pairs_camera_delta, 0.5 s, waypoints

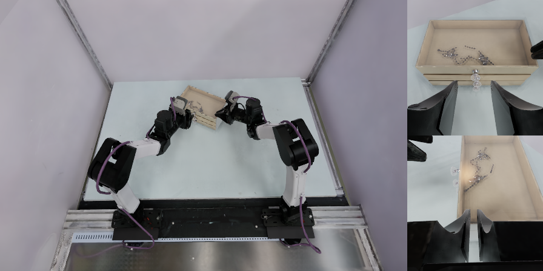R 66 -105 1050, -86 -32 41, 48 -77 42, 9. L -73 -103 1026, 46 -65 60, 89 39 -26, 44. Camera 972, -3 -51 -86

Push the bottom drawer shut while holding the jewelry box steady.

R: position x=-4 y=-13 z=-29 rotation rx=+2.8 ry=-4.2 rz=+1.0 grip=+31 | L: position x=-15 y=+33 z=+3 rotation rx=-3.8 ry=-1.7 rz=+0.4 grip=-4
